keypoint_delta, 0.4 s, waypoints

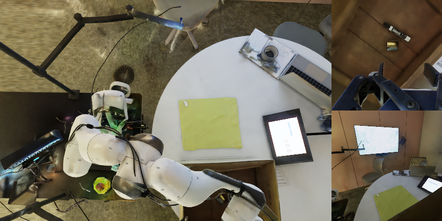R 325 1102 -272, 2 100 3, 62 1 -78, 68. Camera 1370, 0 98 18, 100 0 0

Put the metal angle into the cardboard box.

R494468503500501492491500497
